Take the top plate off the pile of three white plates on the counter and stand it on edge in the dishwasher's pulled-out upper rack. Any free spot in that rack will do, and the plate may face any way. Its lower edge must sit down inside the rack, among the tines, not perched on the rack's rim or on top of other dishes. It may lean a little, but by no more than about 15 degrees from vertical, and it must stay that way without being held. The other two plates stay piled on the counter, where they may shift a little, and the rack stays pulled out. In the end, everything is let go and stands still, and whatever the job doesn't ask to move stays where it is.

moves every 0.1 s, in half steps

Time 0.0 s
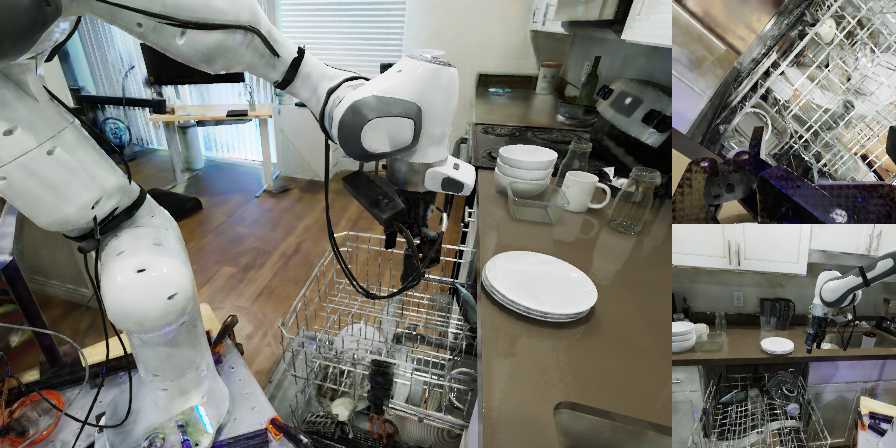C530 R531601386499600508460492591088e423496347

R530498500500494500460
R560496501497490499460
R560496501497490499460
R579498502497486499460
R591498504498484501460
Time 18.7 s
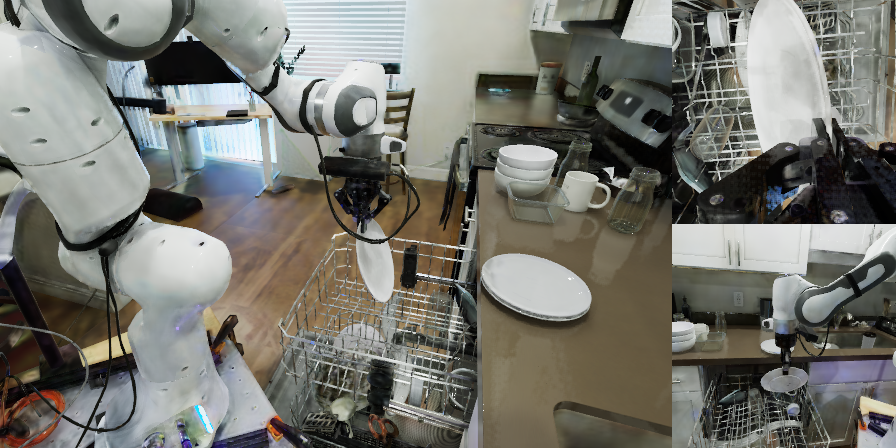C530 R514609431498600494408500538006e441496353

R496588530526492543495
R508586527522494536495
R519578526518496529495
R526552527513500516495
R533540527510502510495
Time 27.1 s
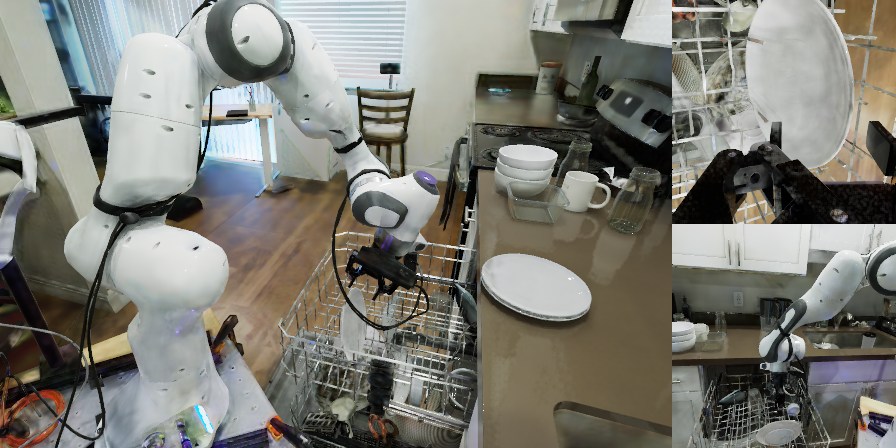C530 R517654434466593514412463529069e460510394

R508358493497504502524
R500396496495504503515
R493438495495504503506
R490476494492504502500
R490500490489502501500
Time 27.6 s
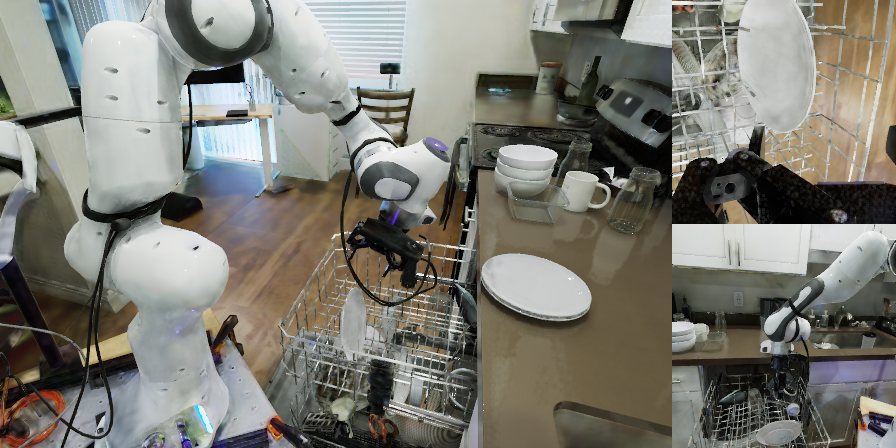C530 R519638434465592517412462528088e456503382

R492506490488502502500
R496506493489502501500
R498502497491502500500
R503502496494502501500
R503502498
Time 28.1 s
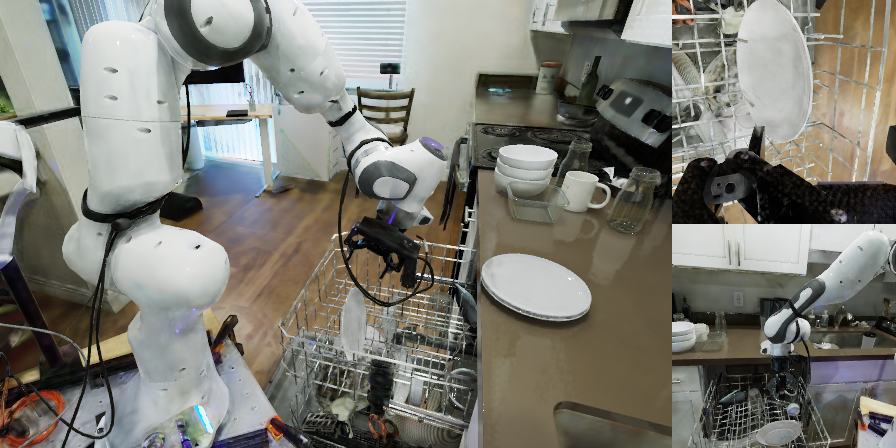C530 R517638433465593513413463531088e456503383

R506502499
R507502501
R506500503
R505500504
R504500503
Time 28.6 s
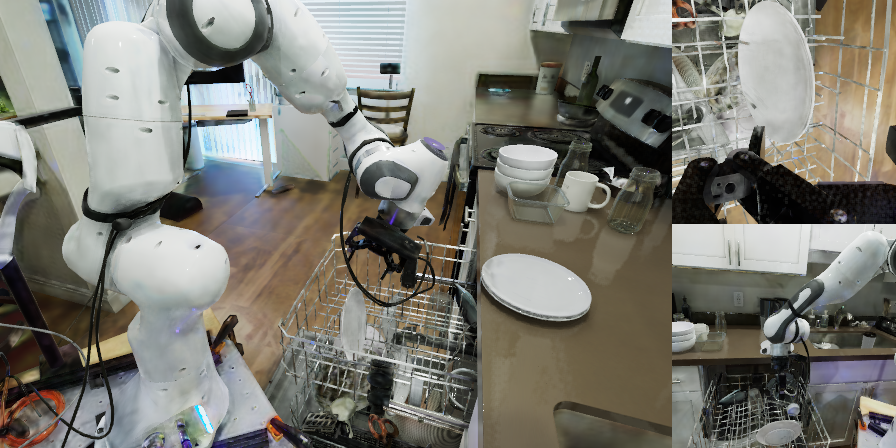C530 R518638433465593512413463531088e456503383

hold
hold
hold
hold
hold
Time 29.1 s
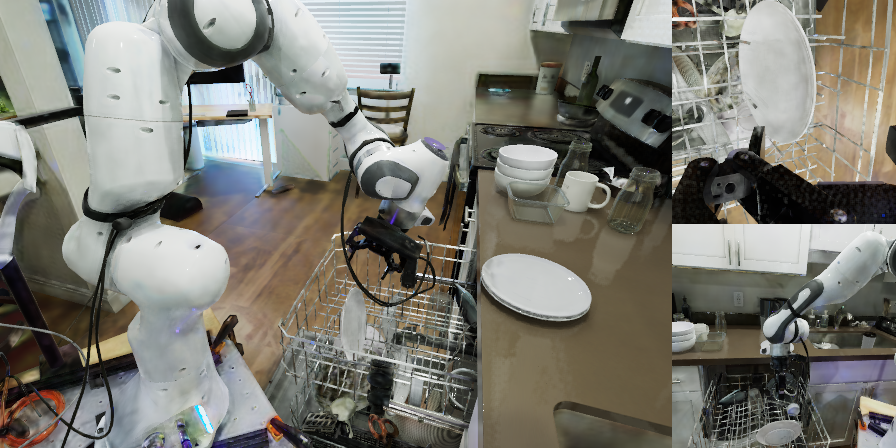C530 R518638433465593512413463531088e456503384

hold
hold
hold
hold
hold
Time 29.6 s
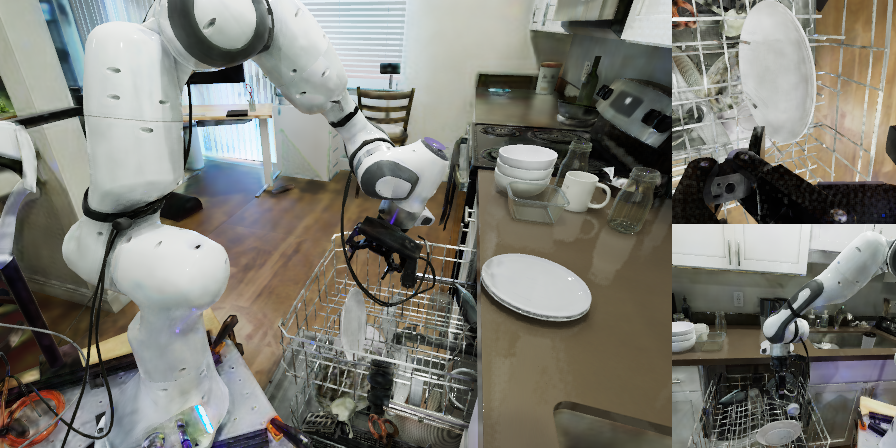C530 R518638433465593512413463531088e456503384

hold
hold
hold
hold
hold
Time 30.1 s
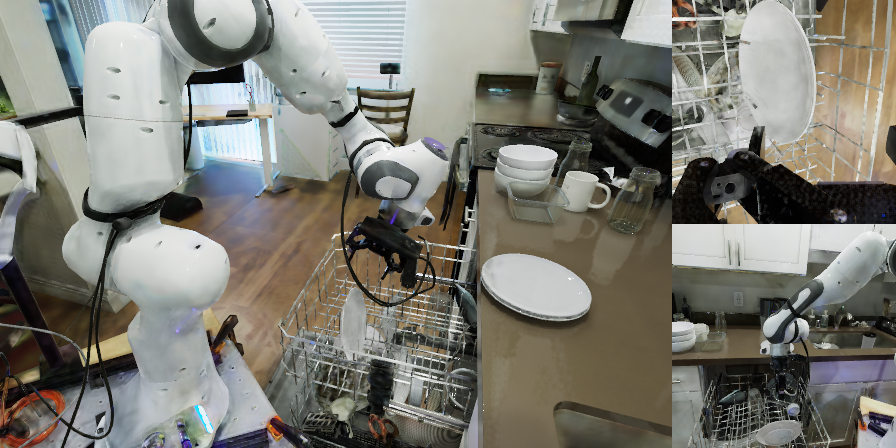C530 R518638433465593512413463531088e456503384

done
